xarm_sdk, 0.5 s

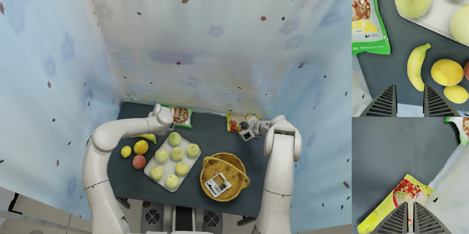R 651 -314 122, 49 17 -86, 67 56 49, 10. L 600 221 148, 25 31 -92, -96 19 -20, 51. Camera -4 53 1374, 48 1 -87, 4 -100 1
right.set_servo_cartesian([650.8, -314.0, 121.5, 150.1, 8.8, 124.7])
right.set_gripper_position(70)
left.set_servo_cartesian([600.4, 221.2, 148.3, -167.7, 20.3, -97.0])
left.set_gripper_position(359)

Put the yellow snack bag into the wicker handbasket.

right.set_servo_cartesian([711.2, -343.2, 114.8, 149.6, 0.6, 90.4])
right.set_gripper_position(0)
left.set_servo_cartesian([600.2, 221.1, 148.2, -167.8, 20.3, -97.0])
left.set_gripper_position(364)
